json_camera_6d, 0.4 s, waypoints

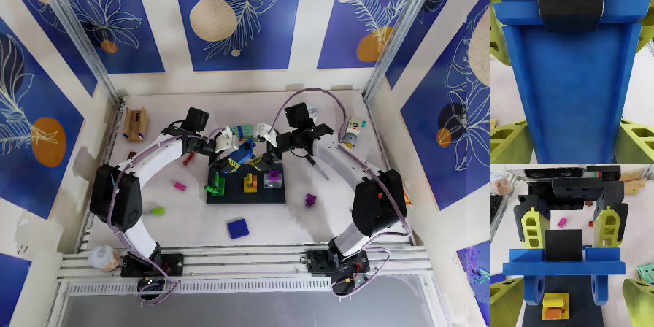R 26 -40 882, -86 22 46, 4 -87 48, 79. L -26 -21 910, 84 28 46, -4 89 -46, 60. Camera 949, -2 -51 -86
{"right": {"position": [0.026, -0.040, 0.882], "rotation": [-0.511, -0.433, -0.743, 0.038, -0.875, 0.484], "gripper": 0.079}, "left": {"position": [-0.026, -0.021, 0.910], "rotation": [0.534, -0.373, -0.759, -0.042, 0.885, -0.464], "gripper": 0.060}}

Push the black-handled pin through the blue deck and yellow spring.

{"right": {"position": [0.038, -0.045, 0.863], "rotation": [-0.491, -0.420, -0.763, 0.037, -0.885, 0.464], "gripper": 0.080}, "left": {"position": [-0.025, -0.022, 0.908], "rotation": [0.529, -0.371, -0.763, -0.044, 0.886, -0.461], "gripper": 0.019}}
